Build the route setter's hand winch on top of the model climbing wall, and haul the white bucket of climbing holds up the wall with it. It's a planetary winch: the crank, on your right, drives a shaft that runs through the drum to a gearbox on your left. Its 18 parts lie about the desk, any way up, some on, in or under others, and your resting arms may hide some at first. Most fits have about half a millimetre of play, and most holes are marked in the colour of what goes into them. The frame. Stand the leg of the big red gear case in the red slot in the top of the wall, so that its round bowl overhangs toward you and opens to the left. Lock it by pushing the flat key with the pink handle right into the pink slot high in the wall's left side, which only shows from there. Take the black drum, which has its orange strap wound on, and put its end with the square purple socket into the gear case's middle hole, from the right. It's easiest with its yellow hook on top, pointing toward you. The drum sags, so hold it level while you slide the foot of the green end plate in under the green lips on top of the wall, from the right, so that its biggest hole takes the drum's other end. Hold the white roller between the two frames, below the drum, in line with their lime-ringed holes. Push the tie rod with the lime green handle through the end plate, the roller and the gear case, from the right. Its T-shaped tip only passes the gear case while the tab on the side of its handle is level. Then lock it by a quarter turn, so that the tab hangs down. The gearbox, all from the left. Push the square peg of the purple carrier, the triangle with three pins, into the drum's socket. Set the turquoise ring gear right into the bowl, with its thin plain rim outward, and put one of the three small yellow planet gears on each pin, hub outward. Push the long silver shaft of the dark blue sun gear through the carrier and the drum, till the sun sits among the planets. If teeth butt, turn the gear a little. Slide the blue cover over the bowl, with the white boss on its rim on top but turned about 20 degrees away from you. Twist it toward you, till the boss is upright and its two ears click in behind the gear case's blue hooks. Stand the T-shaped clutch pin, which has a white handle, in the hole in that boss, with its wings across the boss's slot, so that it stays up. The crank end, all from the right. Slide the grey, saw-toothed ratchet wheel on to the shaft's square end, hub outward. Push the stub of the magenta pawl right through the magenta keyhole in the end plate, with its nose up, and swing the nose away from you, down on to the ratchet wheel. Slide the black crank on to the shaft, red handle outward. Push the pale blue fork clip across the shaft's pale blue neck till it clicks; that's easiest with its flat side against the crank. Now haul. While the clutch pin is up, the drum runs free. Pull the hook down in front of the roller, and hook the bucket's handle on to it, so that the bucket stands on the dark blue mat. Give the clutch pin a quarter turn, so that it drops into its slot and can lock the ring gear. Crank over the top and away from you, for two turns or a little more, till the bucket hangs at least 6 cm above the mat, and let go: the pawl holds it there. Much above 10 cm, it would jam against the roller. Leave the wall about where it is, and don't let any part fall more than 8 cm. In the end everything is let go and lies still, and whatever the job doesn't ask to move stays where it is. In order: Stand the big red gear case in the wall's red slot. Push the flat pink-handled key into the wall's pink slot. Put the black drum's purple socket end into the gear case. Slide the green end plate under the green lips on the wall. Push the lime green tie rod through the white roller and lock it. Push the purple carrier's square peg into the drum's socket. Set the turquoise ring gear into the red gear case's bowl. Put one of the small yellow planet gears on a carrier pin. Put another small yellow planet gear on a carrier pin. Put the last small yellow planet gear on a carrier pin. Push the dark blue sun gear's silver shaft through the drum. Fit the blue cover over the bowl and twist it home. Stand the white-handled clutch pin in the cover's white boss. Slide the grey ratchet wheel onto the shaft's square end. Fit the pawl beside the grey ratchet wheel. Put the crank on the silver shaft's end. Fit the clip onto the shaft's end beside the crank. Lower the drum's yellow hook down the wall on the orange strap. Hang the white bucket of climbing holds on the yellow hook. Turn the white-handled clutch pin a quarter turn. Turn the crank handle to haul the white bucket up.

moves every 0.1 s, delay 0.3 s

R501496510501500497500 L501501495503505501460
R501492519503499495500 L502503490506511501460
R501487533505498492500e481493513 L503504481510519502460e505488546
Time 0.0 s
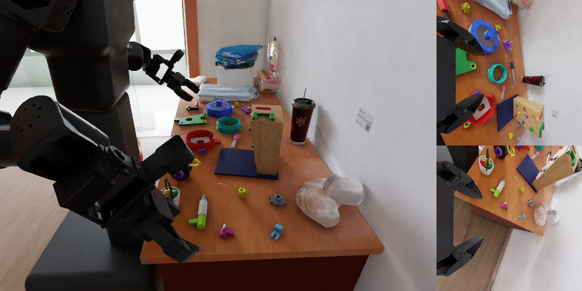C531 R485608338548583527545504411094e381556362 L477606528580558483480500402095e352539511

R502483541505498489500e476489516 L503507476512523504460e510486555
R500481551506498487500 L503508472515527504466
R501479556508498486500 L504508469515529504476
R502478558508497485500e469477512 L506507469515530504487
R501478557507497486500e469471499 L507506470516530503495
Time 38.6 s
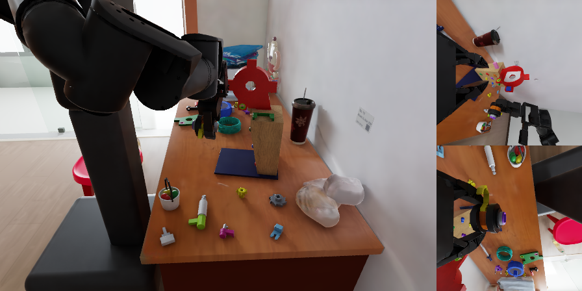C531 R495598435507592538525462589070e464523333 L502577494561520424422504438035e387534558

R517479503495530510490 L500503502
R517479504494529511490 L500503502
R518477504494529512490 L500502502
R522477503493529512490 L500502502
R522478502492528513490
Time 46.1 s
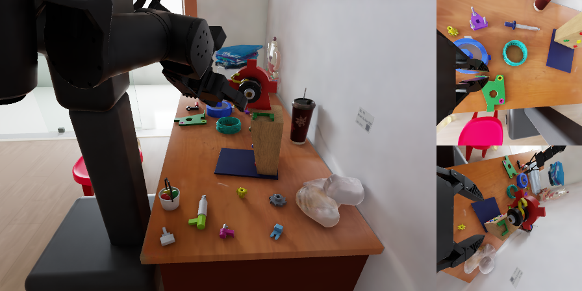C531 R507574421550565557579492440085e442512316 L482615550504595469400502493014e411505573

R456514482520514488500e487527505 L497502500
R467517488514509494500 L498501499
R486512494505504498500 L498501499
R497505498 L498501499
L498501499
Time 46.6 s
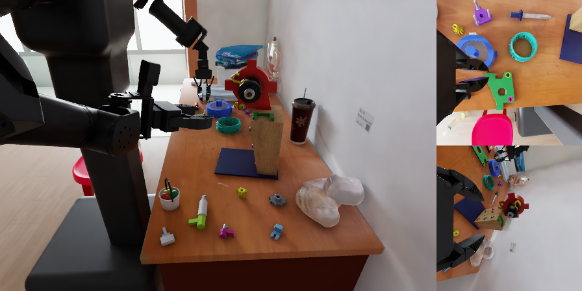C531 R491576413580524555557498418085e426514312 L480618555500597477400500497014e414503573

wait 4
L500507499
L500514497500501501500
L499519498
L498522498
L496521499
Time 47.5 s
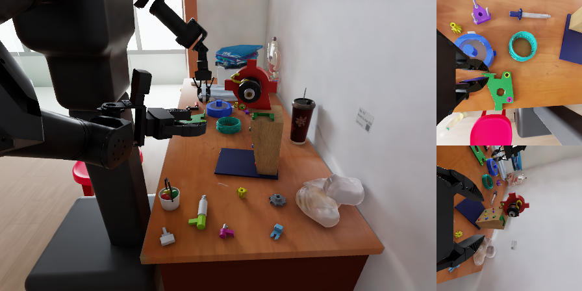C531 R489578412581521554555499417085e425518313 L480621553500597476400500497014e419502573

L498516499
L500514498
L501513497
L502512498
L502510498
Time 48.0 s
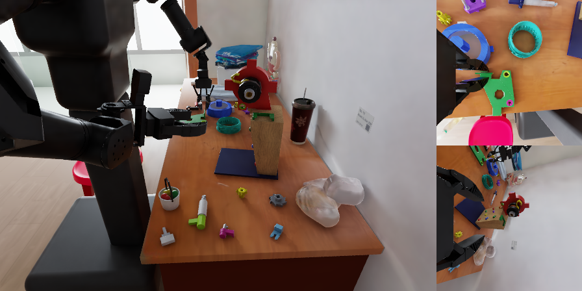C531 R489578412581521554555499417085e425518313 L479629552499597476400498498014e432499571

L502505499
L502501499
L504500499
L504499499
L504499499
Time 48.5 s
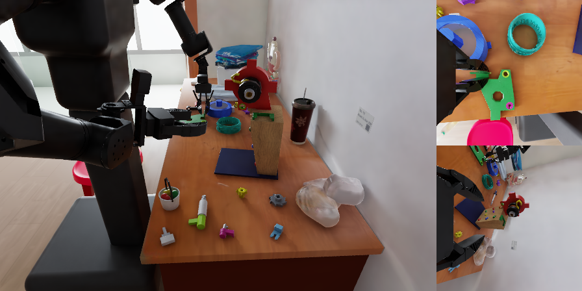C531 R489578412581521554555499417085e425518313 L479634551498597477400498498014e437500569

L504499499
L503499499
L502499500
hold
L501500500501500500486
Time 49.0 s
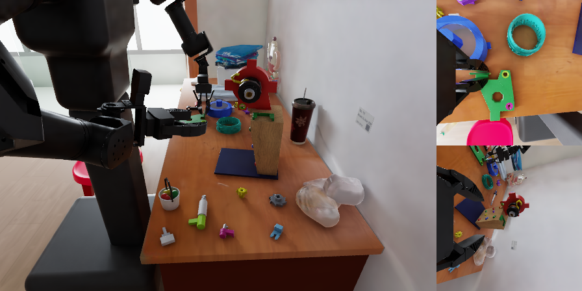C531 R489578412581521554555499417085e425518313 L479634551499597477400498498014e438500569

L501500500501500500486
L500500499500500500491
L499500500500500500495
L499500500500500500495
L499500501500500500495
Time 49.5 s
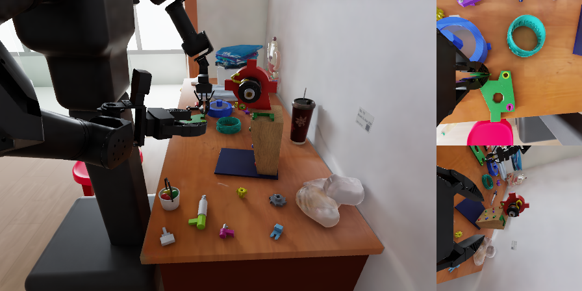C531 R489578412581521554555499417085e425518313 L480634551499597477400498498005e437500569

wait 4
R499501506498497496460 L500491500
R498503511495495491460 L500482500
R497505517491491484460 L504470491500501499495
R497506521488489479465 L507463483499502498495
R498508524486488476478 L514459465497505495495
R497508527485487475488e516517511 L517459453496508493495
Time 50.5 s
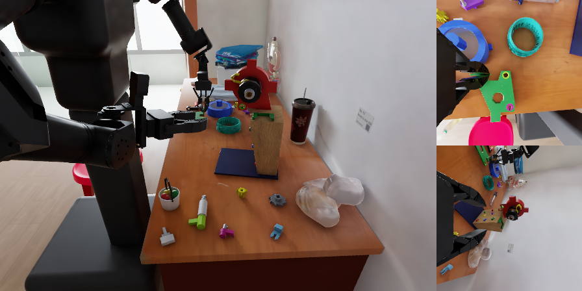C531 R487578416580516558560490421054e426521314 L479629551498597478400498499005e432499571

R497508527485487474495e518514511 L519461444495509492495
R496507528485486474500 L518464443496509492495
R496508527485486474500 L517465444497510492495
R496508527485486474500 L515465444497511493495
R497508528485486474500 L515466445497511493495
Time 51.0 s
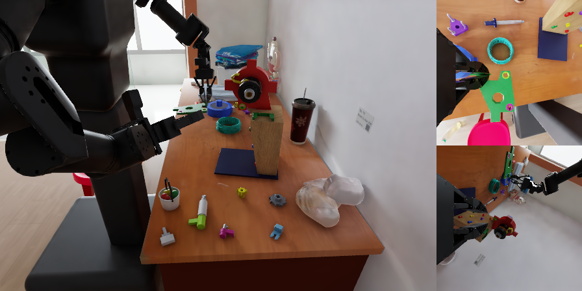C531 R484582430566499575561443445027e432529320 L485611532504596473401506510005e418500573

R497508528485486474500 L514467445497511493495
R497507528485487474500 L511471451497509495495
R496507528486487474500 L509474456498508495495
R496507528486486474500 L507482468499507496495
R497508527485486473500 L504487476499505498495
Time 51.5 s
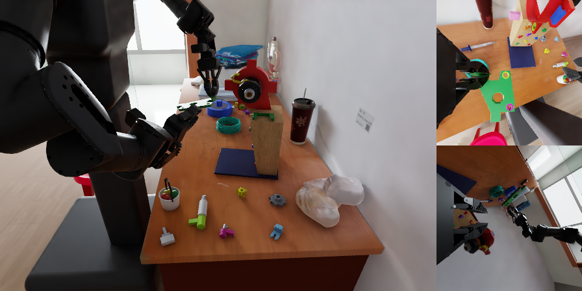C531 R480586447539496592531406483026e440535326 L493592501511593466406521527005e430490571

R498506525487488476500 L502494488e506500498
R498504523489490479500 L500498496e500503500
R498503516491493485500
R499502512494495489500
R499499507497497494500
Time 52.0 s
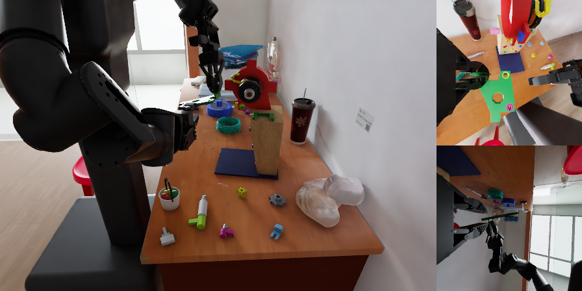C531 R477590459518507598491401508026e447537331 L496586492512592464409525533005e438485568

R501498502
hold
hold
hold
hold
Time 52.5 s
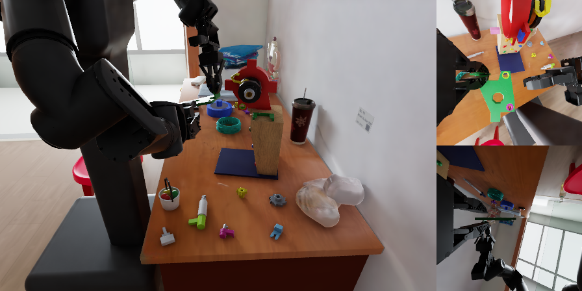C531 R477591464513512598477404515026e451538333 L496586491512592464409525533005e438486569

R500500508
R501501516500500501500
R502501523500500502500
R504502524
R504501523500500501500
R505502519
R505502515
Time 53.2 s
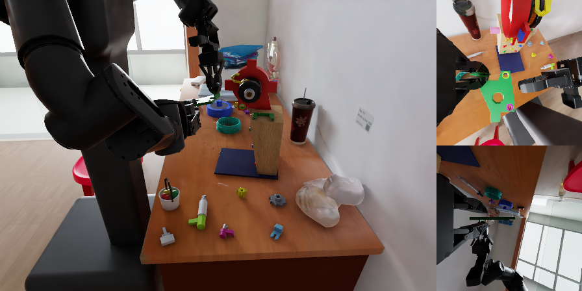C531 R477591472512513598479403515026e453541338 L496586492512592464409525533005e438486569

R504502513
R504501507
R503500502
R503501499
R503501499
